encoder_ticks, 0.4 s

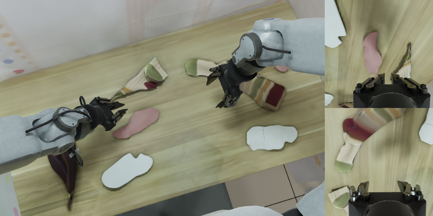R joints 62 43 -136 106 -127 6 32, 369 -232 117, -4 31 -95, -100 -7 2, 70. L joints -36 -56 114 -106 99 -6 3, 410 17 90, 20 -54 -82, 94 34 0, 17. Camera 143 -17 1210, 21 -6 -98, -28 -96 0
2756,2534,503,3250,599,2120,2410,70,1638,1411,3341,839,3180,1980,2085,17

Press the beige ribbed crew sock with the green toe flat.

2852,2473,399,3227,533,2097,2454,70,1745,1379,3275,974,3188,2090,2066,16
